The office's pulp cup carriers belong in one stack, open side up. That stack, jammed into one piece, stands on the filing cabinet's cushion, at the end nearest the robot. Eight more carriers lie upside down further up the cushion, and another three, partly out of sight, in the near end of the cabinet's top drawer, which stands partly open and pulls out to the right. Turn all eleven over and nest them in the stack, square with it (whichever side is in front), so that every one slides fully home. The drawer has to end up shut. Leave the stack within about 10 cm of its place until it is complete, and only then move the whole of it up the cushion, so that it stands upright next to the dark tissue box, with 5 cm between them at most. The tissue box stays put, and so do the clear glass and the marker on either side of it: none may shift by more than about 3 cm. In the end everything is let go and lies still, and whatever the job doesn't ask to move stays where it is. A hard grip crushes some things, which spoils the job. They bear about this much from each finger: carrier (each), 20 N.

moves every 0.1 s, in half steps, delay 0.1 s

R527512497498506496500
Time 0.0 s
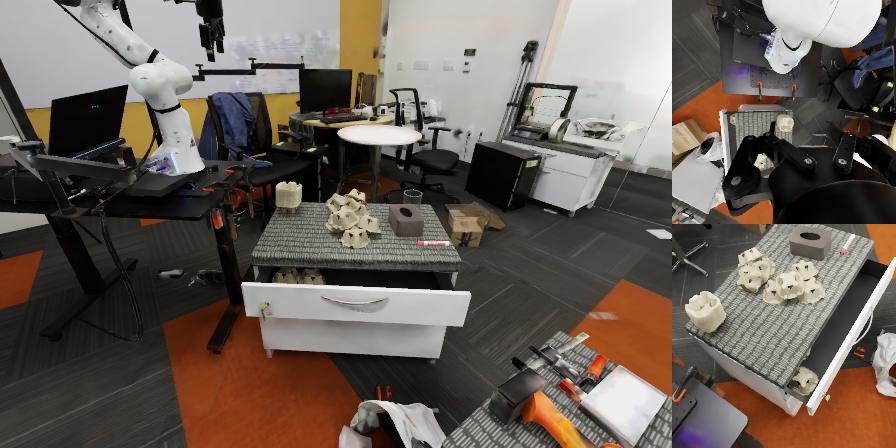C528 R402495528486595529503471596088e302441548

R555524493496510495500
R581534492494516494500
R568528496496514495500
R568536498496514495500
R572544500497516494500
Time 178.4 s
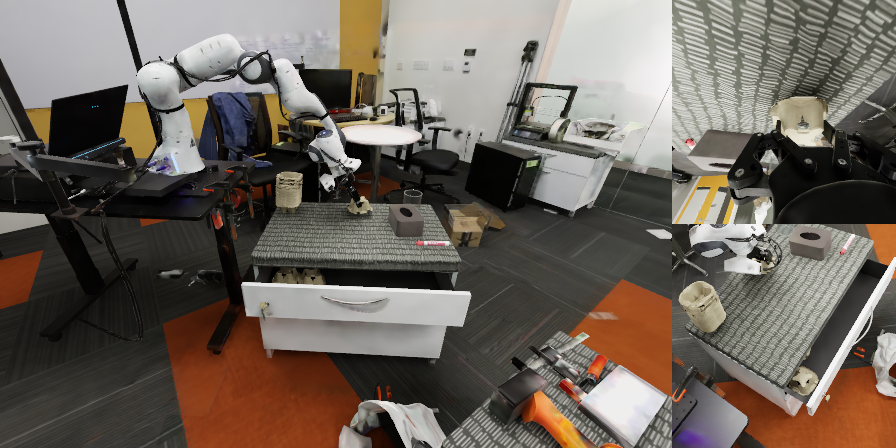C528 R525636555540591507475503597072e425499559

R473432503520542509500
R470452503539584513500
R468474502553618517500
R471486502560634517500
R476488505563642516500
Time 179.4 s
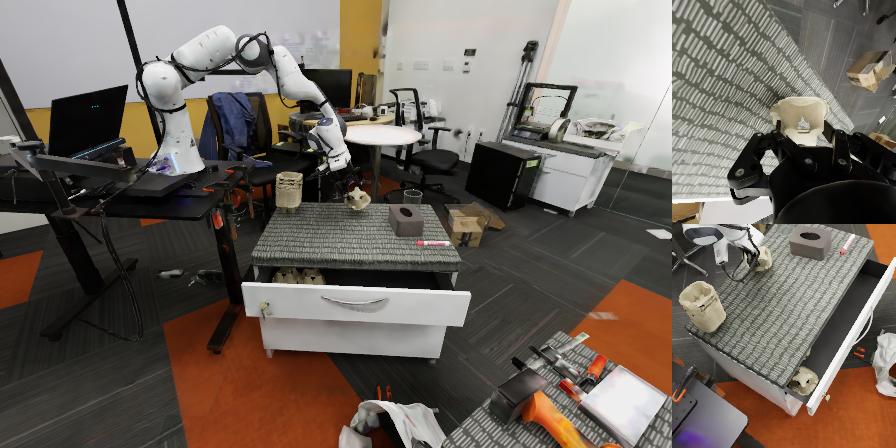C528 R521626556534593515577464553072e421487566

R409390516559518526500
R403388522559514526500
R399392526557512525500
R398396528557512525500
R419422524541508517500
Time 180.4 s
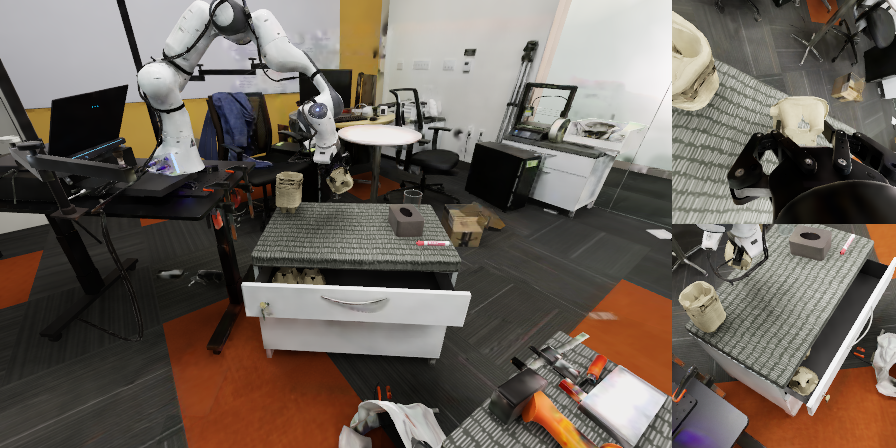C528 R503607558520584550589463527072e413466553

R487480511
R491482507
R495490504
R499496502
hold
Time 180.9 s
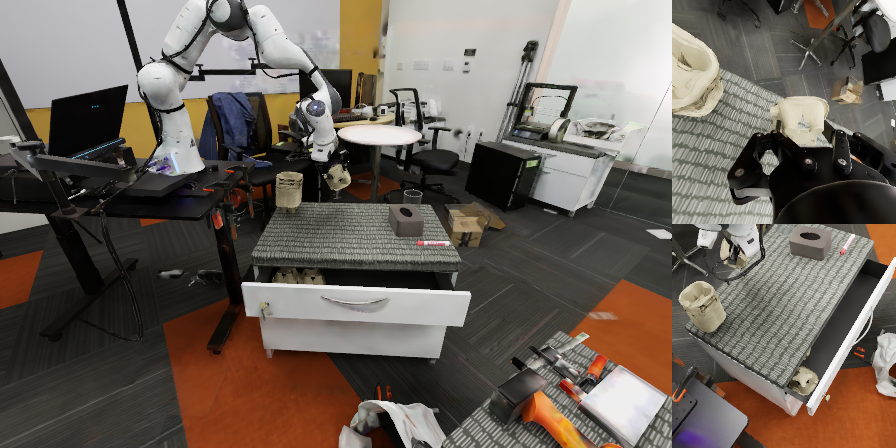C528 R501603560519583552589463526072e412464553

R503504499
R504504500
R504504500
R505504499
R505504499
R505504499
R505504499
R505504499
R505504499
R505504499
R505504499
R505504499
R505504499
R504504498
R503502499
hold
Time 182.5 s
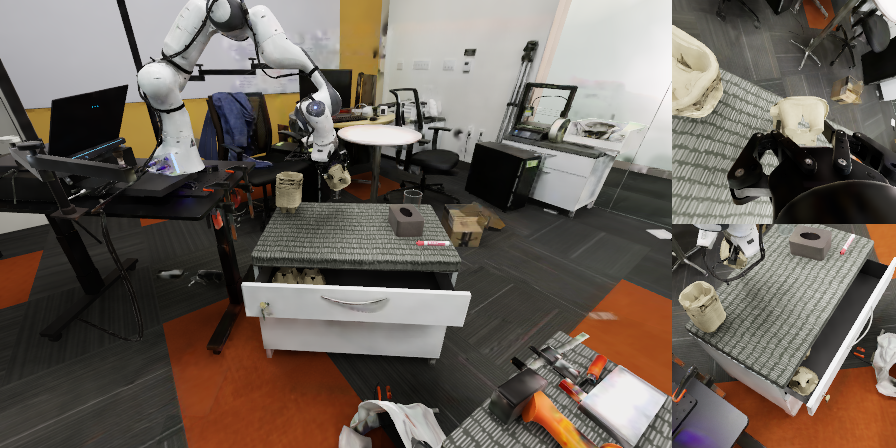C528 R501604560520583552589463526072e412464553

hold
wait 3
R476480502515502506500
R452458507529506515500
R428440511543508521500
R411424510549510524500
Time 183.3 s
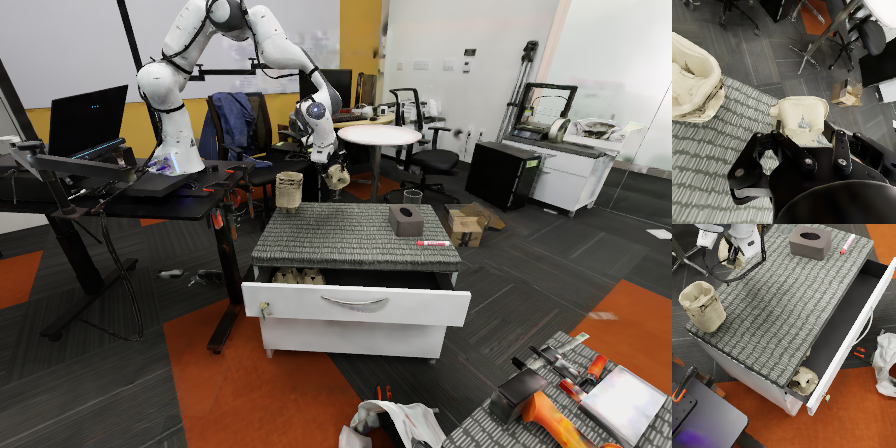C528 R498602562516579560591465522072e411463550

R400418513551512523500
R393416516552512526500
R391420524552512526500
R390426526550510525500
R417442523537508520500
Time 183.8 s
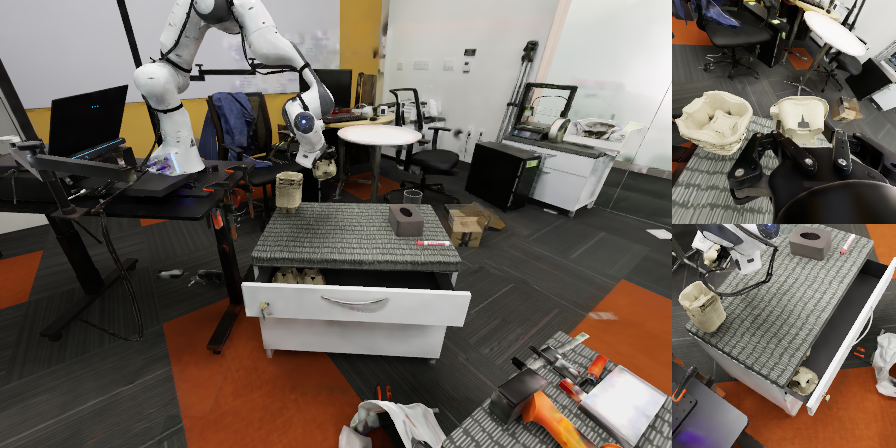C528 R482592563511558581596473506072e408459541

R417448523537508520500
R412448527541510522500
R426454524533508519500
R418458521534510520500
R412458523541510522500
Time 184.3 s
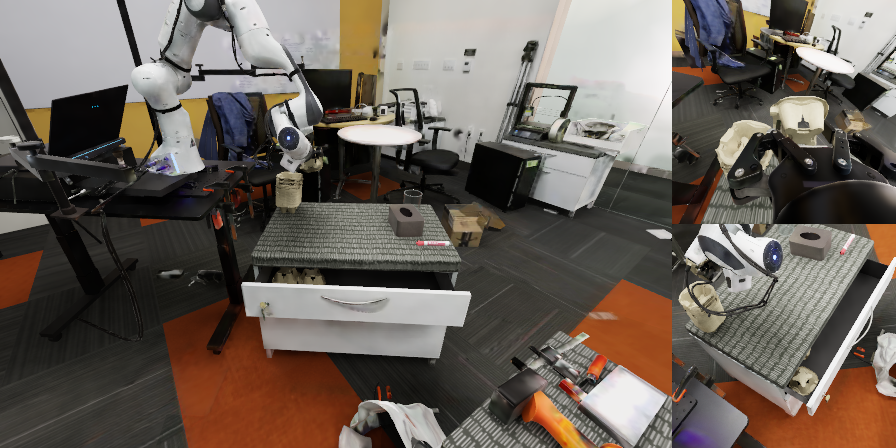C528 R470587565509540591598483498072e407458536

R427462522533508519500
R420474518536508521500
R414484519541508522500
R429490518533506519500
R440506516537508520500
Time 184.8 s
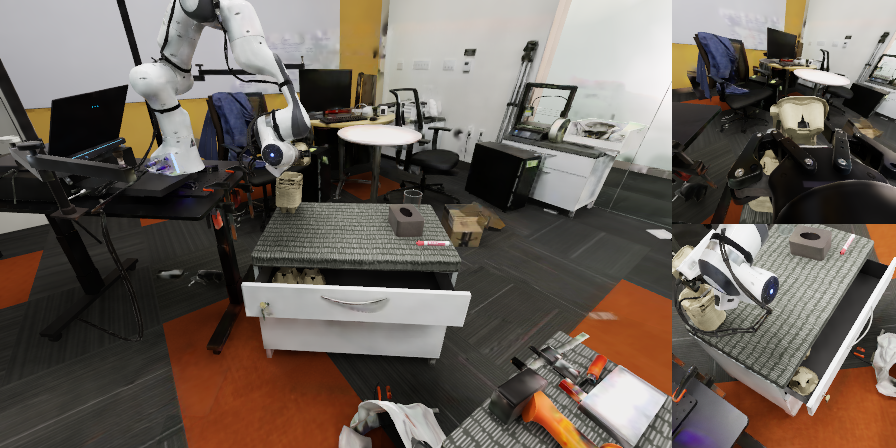C528 R456584568510521597599495491072e407461530

R450516514542508520500
R465528512535506516500
R480542507524504510500
R492538505513502505500
R500528504508498502500
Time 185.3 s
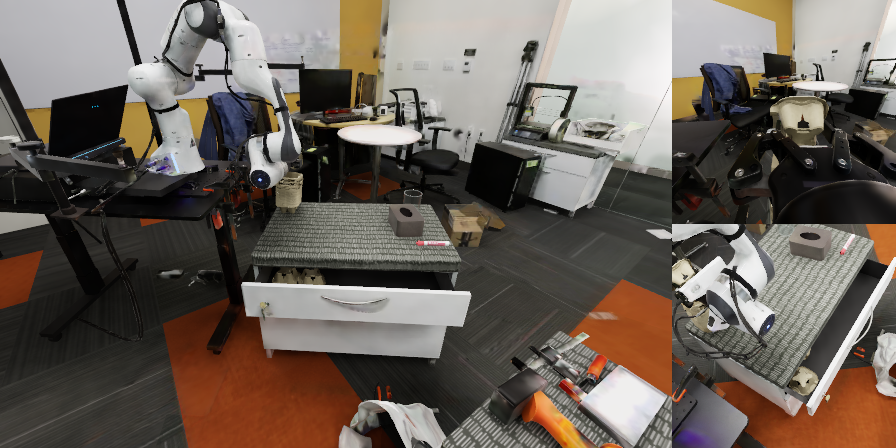C528 R450590569514507599599505486072e412470525

R501514505506498501500
R502504504506498501500
hold
R496494502
R496492502504500500517
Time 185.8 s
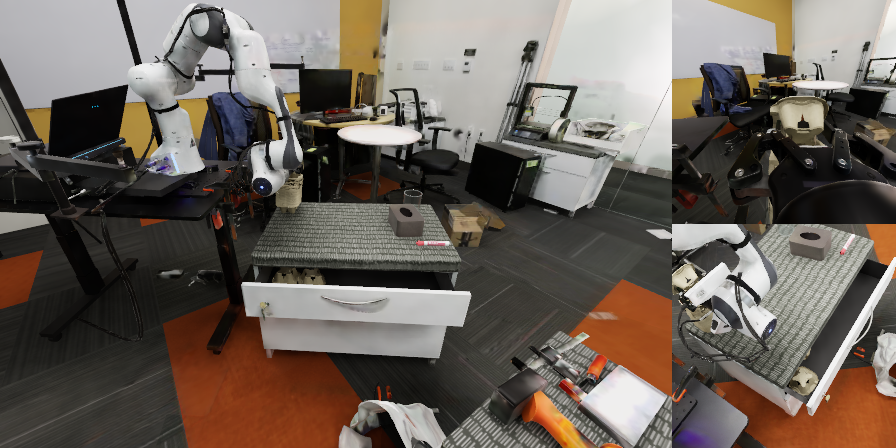C528 R450594569513506599599506487072e414475524

R495492501504500500517
R495492501504500500514
R495492501504500500505
R495492501
R495494501
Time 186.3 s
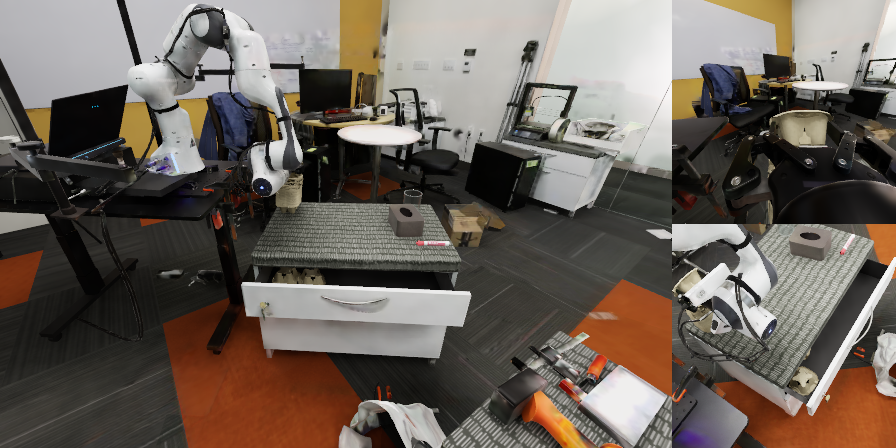C528 R450593569513505599599506486088e414475524

R495496501
R495498501
R495498501
R495498501
R495498501
R495512492497498501500
R493524484495498501500
R493536477490496501500
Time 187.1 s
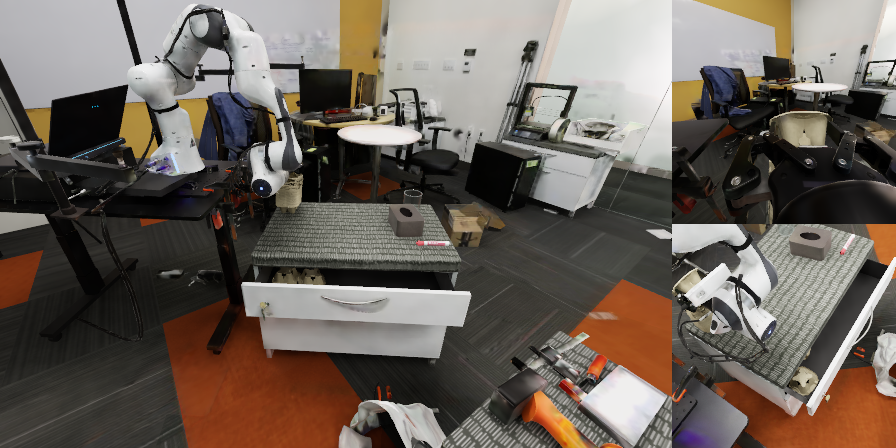C528 R450593569514504599599506486088e414475523

R492546470487496502500
R494552466485496503500
R495556465485496503500
R497546470487496502500
R497536473490496501500
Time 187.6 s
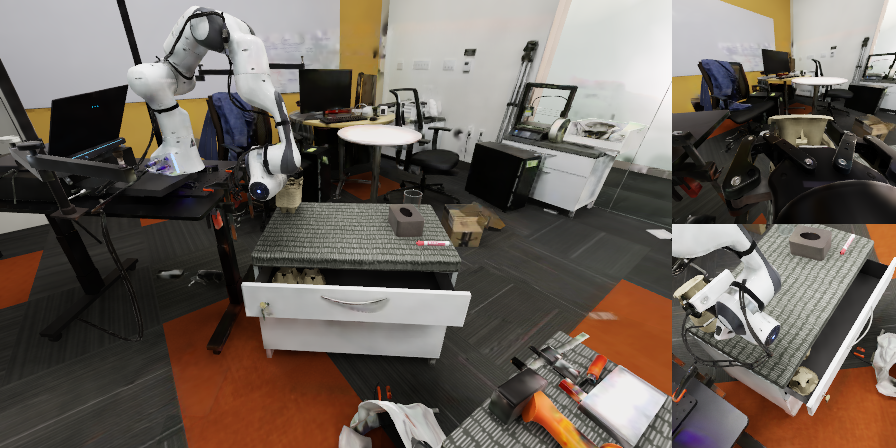C528 R449599565514509599599506485088e415477522

R498526471493496500500
R498520468493496500500
R496516456494496499500
R495514446496496500500
R496508432
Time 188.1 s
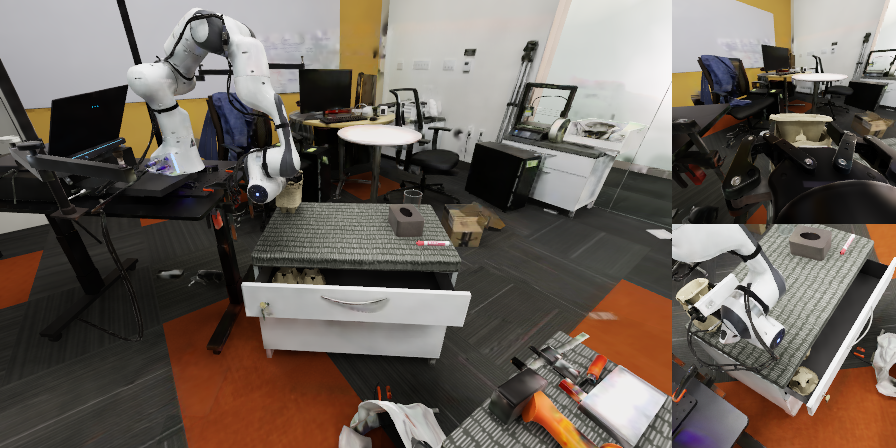C528 R448602560514512598599506486088e415479520

R496504424
R506492420
R512486424
R515484439
R526468444500496504500
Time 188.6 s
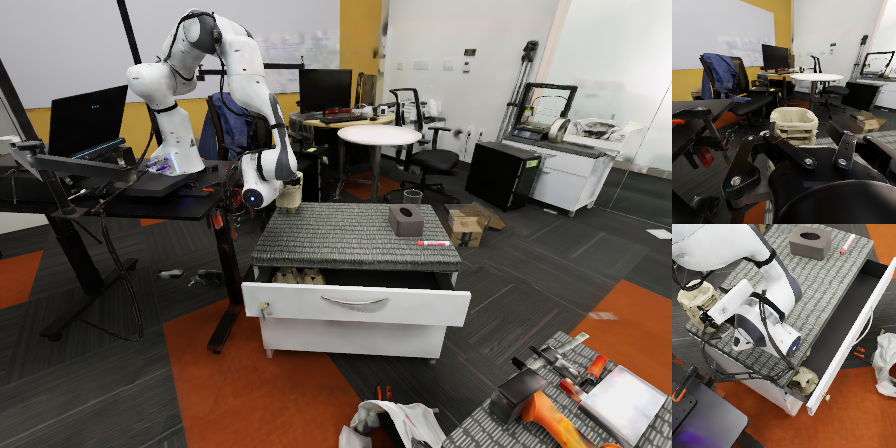C528 R449600547515512598599504485088e413480515

R538452443499494506500
R533460457497494505500
R522470471497496505500
R509482484497496505500
R501490491499496506500
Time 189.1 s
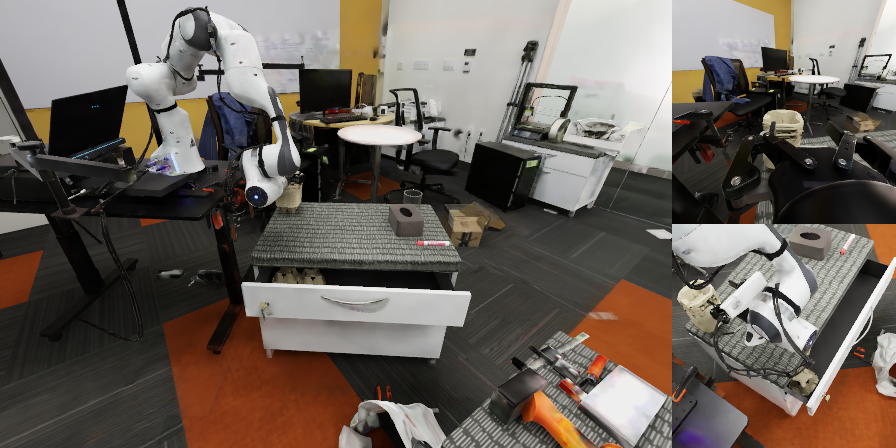C528 R454595541514511598599504486088e412479513

R500492493499496506500
R500492493499496506500
R501494494
R502494497
R501496498
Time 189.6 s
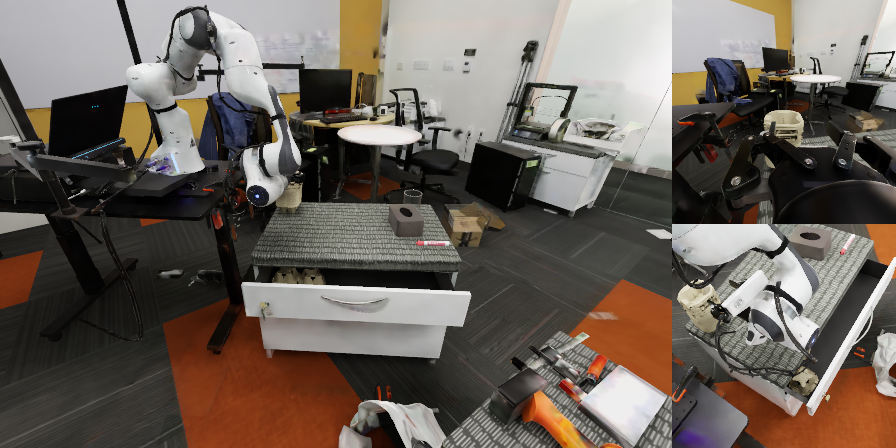C528 R453594540512512599599506487088e412479513

hold
hold
hold
hold
hold
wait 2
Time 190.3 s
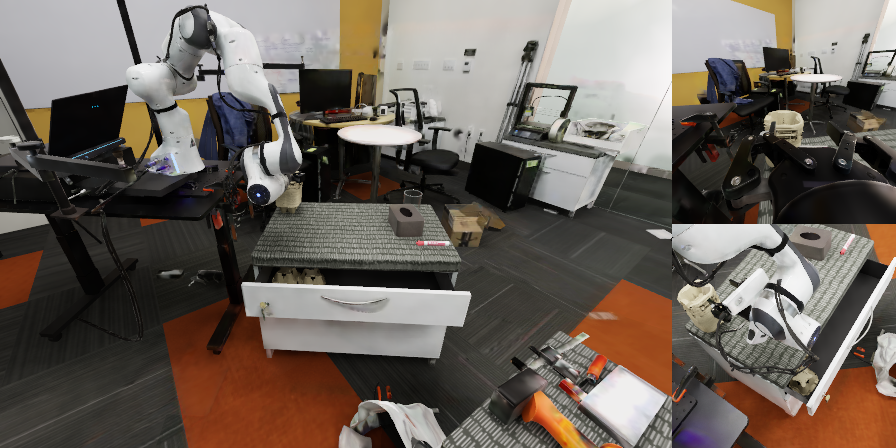C528 R454594540511512599599506488088e412478514

hold
hold
hold
R499500502505508547460
R499500502511514592460
R497506473502522587461
